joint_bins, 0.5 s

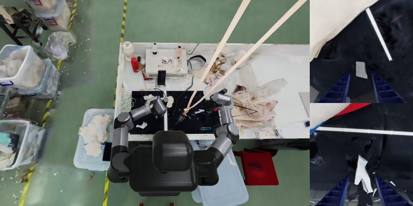R joints -51 -55 35 -46 -82 81 -12, 415 -388 17, -1 18 -98, -100 -7 0, 52. L joints -72 21 -64 -71 64 87 55, 372 13 13, 0 0 -100, -49 -87 0, 43. Camera 65 49 1215, 34 -2 -94, -1 -100 1

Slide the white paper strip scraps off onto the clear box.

128 128 128 129 128 128 128 34 128 128 128 128 128 128 128 28
